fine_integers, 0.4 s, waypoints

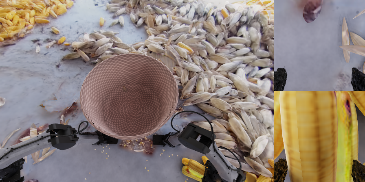R -189 -434 75, 2 3 -100, -88 48 0, 77. L -201 571 242, -15 25 -96, 87 50 -1, 78. Camera -130 -38 954, 50 3 -86, 2 -100 -2
-18919,-43428,7501,-15803,26763,273,7714,-20107,57095,24168,-14421,-24910,-2034,7773

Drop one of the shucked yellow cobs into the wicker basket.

-19137,-44056,6695,-15945,27096,36,7858,-20153,57022,24154,-14392,-24990,-2064,7773
